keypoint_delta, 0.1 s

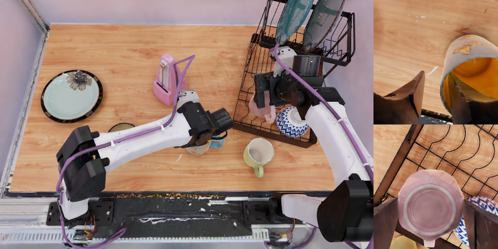R 273 680 378, -17 76 63, 97 0 26, 78. L 2 725 248, -20 87 45, 97 12 20, 31. Camera 819, 2 93 37, 100 -2 0

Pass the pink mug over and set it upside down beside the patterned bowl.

R500519502541495519462493497 L502492501508496503516503504
